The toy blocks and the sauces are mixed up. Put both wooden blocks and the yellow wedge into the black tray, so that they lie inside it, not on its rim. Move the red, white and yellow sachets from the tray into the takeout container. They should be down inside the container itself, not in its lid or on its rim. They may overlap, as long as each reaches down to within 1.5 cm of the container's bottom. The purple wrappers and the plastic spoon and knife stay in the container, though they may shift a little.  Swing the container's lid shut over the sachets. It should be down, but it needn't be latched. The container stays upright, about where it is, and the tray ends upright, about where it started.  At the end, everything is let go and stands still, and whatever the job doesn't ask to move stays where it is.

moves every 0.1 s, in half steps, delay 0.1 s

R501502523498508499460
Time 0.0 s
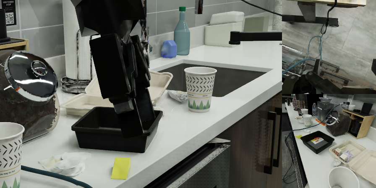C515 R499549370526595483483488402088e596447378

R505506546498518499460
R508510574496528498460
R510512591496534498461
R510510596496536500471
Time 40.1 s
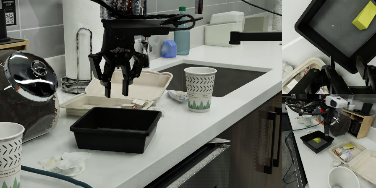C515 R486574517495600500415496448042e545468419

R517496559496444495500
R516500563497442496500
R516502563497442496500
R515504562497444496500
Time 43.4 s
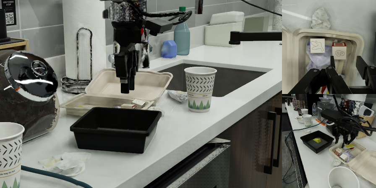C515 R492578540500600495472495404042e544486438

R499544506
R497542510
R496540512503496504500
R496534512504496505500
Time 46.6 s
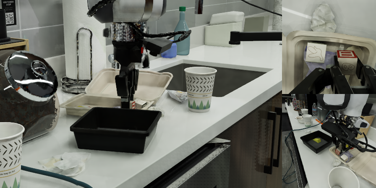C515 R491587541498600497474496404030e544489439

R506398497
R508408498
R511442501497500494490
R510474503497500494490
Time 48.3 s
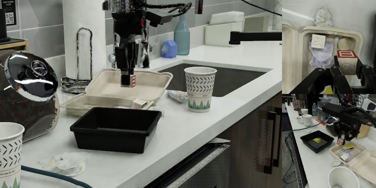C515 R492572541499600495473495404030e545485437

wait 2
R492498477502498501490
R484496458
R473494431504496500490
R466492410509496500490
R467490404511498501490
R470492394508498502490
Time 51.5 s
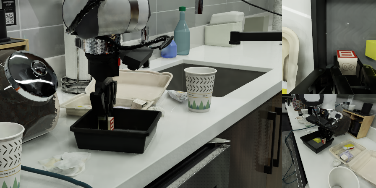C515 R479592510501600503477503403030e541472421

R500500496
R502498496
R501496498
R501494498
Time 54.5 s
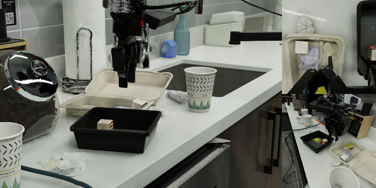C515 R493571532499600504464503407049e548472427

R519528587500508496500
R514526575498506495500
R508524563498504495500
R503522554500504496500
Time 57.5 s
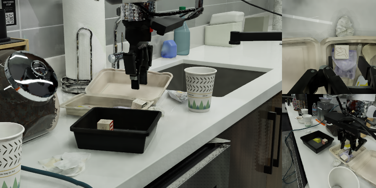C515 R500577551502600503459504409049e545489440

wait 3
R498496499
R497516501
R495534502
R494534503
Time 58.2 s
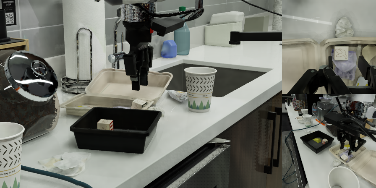C515 R500578551502600502459503409049e545490441

R492544507
R490546511
R490546511
R490542511
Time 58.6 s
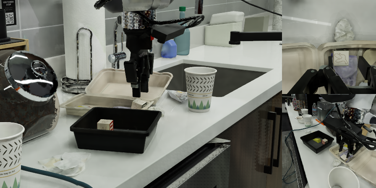C515 R500584550503600502458503409049e545491441

R490536511
R490530511
R490526511
R490526511
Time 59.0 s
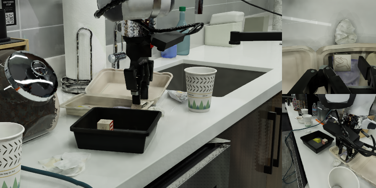C515 R500588551503600502458503409049e544493442

R490528511
R490524511
R490518511
R492512511
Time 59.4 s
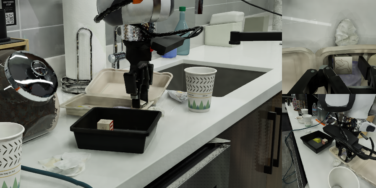C515 R500590551503600502458503409049e544493442

R492510511
R493508510
R495506509
R497502505
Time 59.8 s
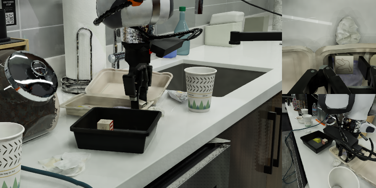C515 R499591551502600503459504409049e544494442

R499500506
R500498504
R500498504
hold
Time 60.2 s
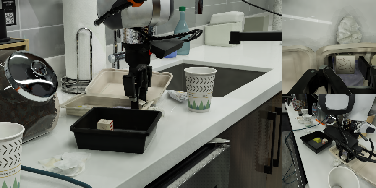C515 R499591552502600503459504409049e544494443

hold
hold
hold
hold
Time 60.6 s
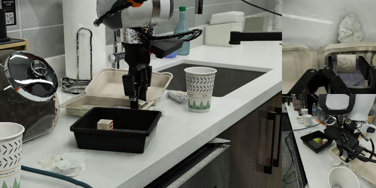C515 R499591552502600504459504409049e544495443

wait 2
R501498498500500500460
R501498498500500500460
R501498498500500500460
R501498498500500500466
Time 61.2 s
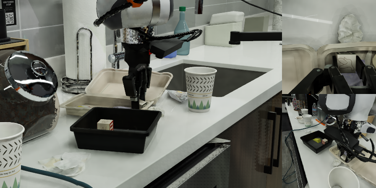C515 R499591552502600504459504409030e544495443

R502474496500500500470
R502450496500500500471
R502416496500500500471
R505386491
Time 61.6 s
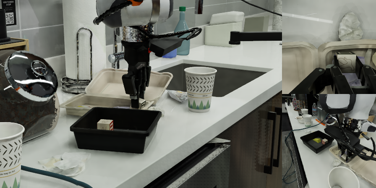C515 R498588553501600504459504409030e544493442

R507386490
R511396488
R513434489
R514468491
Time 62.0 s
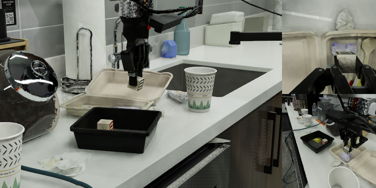C515 R497572553499600504459504409030e546490441

R514490491
R513500493498502495490
R513500493
R512500495
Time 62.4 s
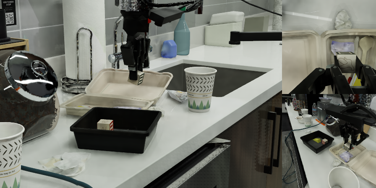C515 R498571552500600504458503409030e546488440

R511498497
R506498497
R504498497
R500498496
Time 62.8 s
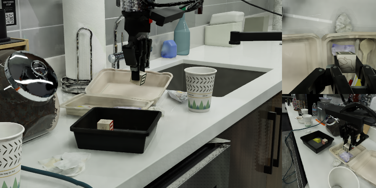C515 R499571552501600504458504409030e546488440

R500498496
R499498497
hold
hold
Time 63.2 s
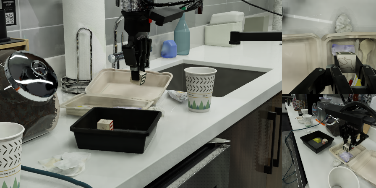C515 R499571552502600504458504409030e546488440

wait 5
R495498475499496497490
R491496452496494495490
R485494426493490492490
R480492410491488491490
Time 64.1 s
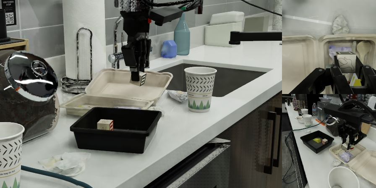C515 R498571548504600502460503408030e545486438

R481492404491488491490
R484494401491488491490
R487496400491488491490
R488498399491488491490
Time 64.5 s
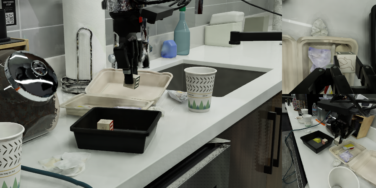C515 R494570534509600498467501406030e544479431

R488502399493490492490
R485504399493490492490
R485504399494492494490
R483516403494492494490
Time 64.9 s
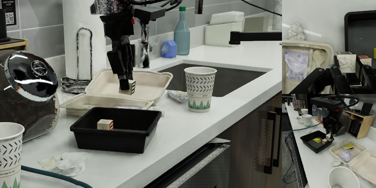C515 R491571519515599494472499404030e543473425

R484526406496492495490
R486528425497492496490
R488544451
R490556477
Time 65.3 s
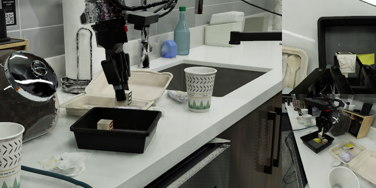C515 R490575505519598491475496403030e543470420

R491548495
R493548505
R489544512504500505490
R485544515504500505490
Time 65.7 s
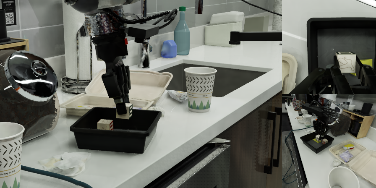C515 R491581503519598490476495403030e543469419

R483542516504500505490
R480540517504500505490
R479536518504500505490
R479534518504500505490
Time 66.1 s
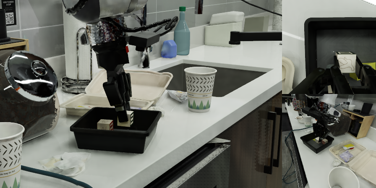C515 R491585502520598491476496403030e542470420

R481534519503502506490
R481534519503502506490
R482532517503502506490
R480526517503502506490
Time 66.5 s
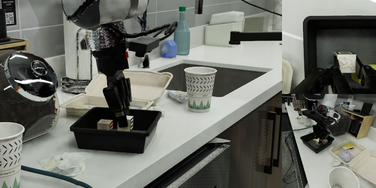C515 R491588503520598491476496403030e541471420

R480520517503500506490
R479516518503500506490
R479514518503500506490
R480514517503500506490
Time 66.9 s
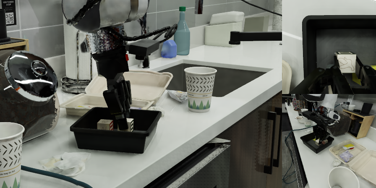C515 R491589503520598491476496403030e541472420

R480514517503500506490
R484512514
R487510511
R491504509
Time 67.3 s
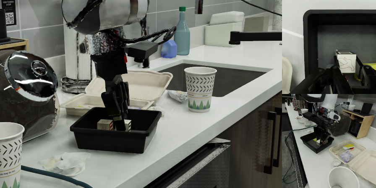C515 R490591504518598493476497403030e541472421

R492500507
R494496503
R496496503
R498498499
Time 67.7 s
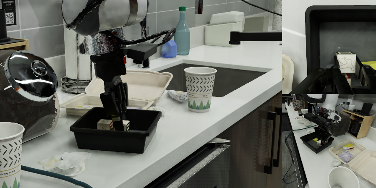C515 R489591505517598493476497403030e541473422

hold
R502500496
R504500497
R504500497
R504498497
R502498496
R502498496
R502498496
hold
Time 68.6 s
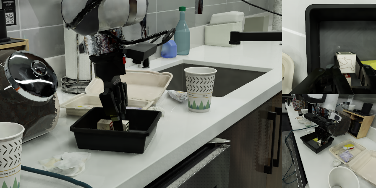C515 R489591505517598493476497403030e541473422

hold
hold
hold
R500498500500500500514
R500498500500500500513
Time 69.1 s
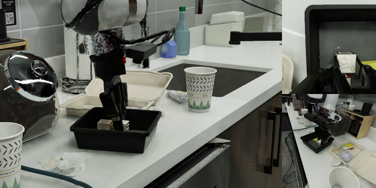C515 R489591505517598493476497403030e541473422

R500498500500500500513
R500498500500500500512
R501476498
R503452499
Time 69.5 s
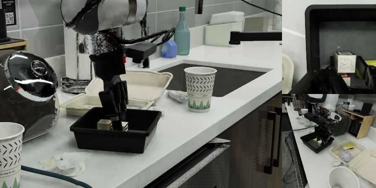C515 R489590505517598492476497403043e541473422

R503416506
R506386514
R511396526504486502500
R514418534507470504500
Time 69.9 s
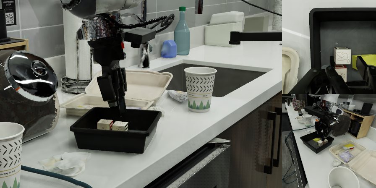C515 R487578506516598492476496403043e543471420

R519450542512458504500
R523472546514452503500
R519482553515448506500
R519486558517446507500
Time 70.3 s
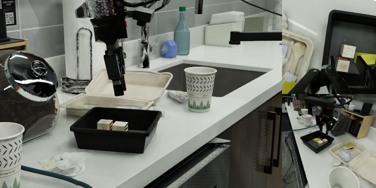C515 R489571513515599500497500400043e546468420

R517486557516446508500
R519486551514450507500
R514488537512460507500
R512490529513466505500
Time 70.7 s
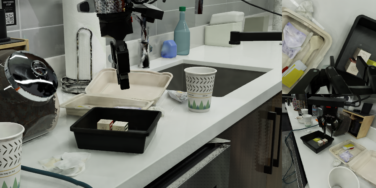C515 R491569521510599507520505402043e547468420

R510492523512468504500
R508492520512472504500
R509492518509474505500
R510494515509478505500
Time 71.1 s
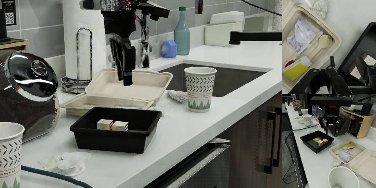C515 R491568525507599512532509406043e549467421

R510494515509480505500
R509494514509480505500
R508494511507482504500
R506494506507486504500
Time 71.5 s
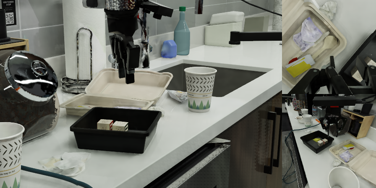C515 R492567528505599514540511409043e550467422

R504496502505490503500
R504498497505492503500
R504498497505494503500
R504498497505494503500
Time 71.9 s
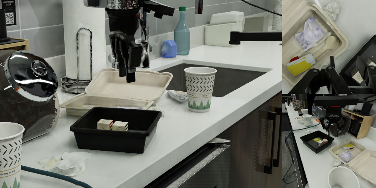C515 R492567529504599514542511410043e550467422

R504498497505496503500
R506498497
R506498497
R504498497
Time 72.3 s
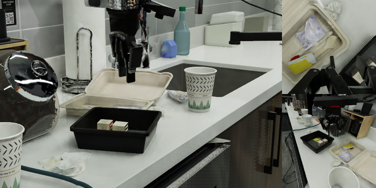C515 R492566528503599516543514411043e551466421

hold
hold
hold
hold
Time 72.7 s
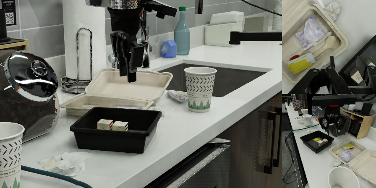C515 R492566528503599517543514411043e552465420

hold
R504502518503492499500
R509500534504486502500
R517500559507474504500
R523502580509464505500
R523504594508458506500
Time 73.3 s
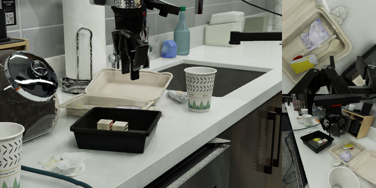C515 R495565534500598521553518417043e553465422

R519506601507456508500
R505506580505468507500
R504506582505466507500
R503508585507462508500
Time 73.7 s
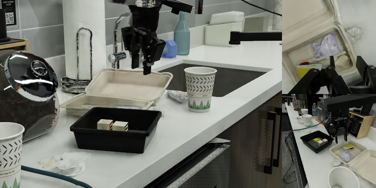C515 R501564545494597524568522430043e556467427

R495508570505470507500
R506508578505472507500
R512508583505470507500
R511508583504470509500
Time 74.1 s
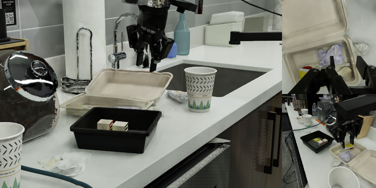C515 R505564554488596526578525443043e559471432

R520508590504470509500
R526510593504470509500
R529510595504470509500
R532514594504468509500
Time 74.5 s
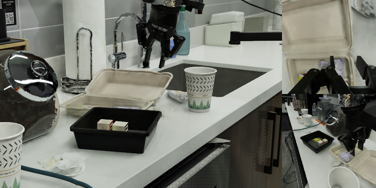C515 R512564566482594528585529456043e563475438

R533516592502466508500
R529516583502468510500
R522526573500476509500
R514534559498482508500
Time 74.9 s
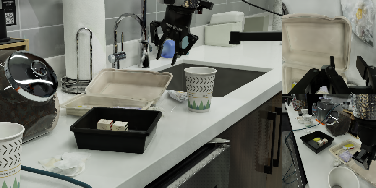C515 R520564577476593529590532470043e567482445

R506538548496488507500
R498538538494492506500
R492530528494494506500e515560535
R490526519494494506500e515552531
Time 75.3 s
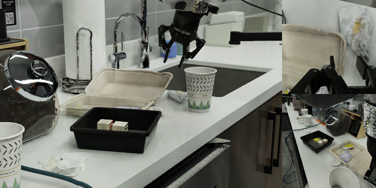C515 R524568583474592528591533474043e569489450

R493524517495496504500
R500526513495498504500
R501528512
R499530511
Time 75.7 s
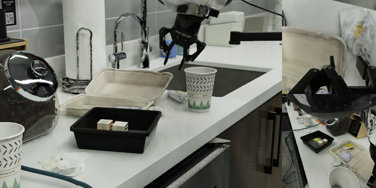C515 R524570585472592528590535475043e571492452

R499530511
R495526509e510538519
R494520508e511534517
R492516507
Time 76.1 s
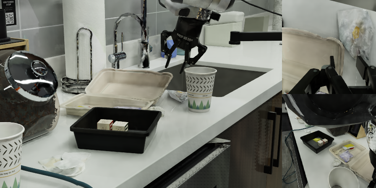C515 R525572585472592527591534477043e572493453

R494514506495502502500
R493514505495504502500
R492514502495504502500
R494512503495504502500
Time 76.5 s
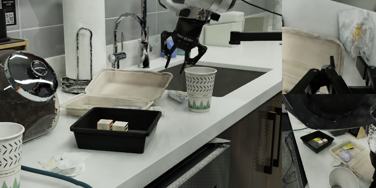C515 R525573585472592527591535476043e574495454

R495508504
R498502504
R498498504
R497496501
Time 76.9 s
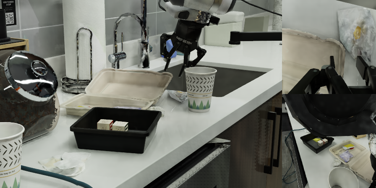C515 R524575586471592526590535474043e573497455

R498496499
hold
hold
R504502497
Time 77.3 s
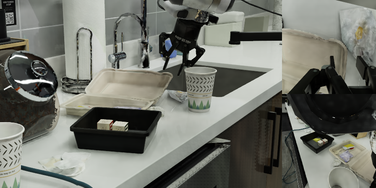C515 R524574586471592526590535474043e573498455

R505502498
R505502498
R504502497
R502500496
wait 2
R489518503500496500500e502518508
R478550516502492501500e506564523
R476564524503490504500e511586531
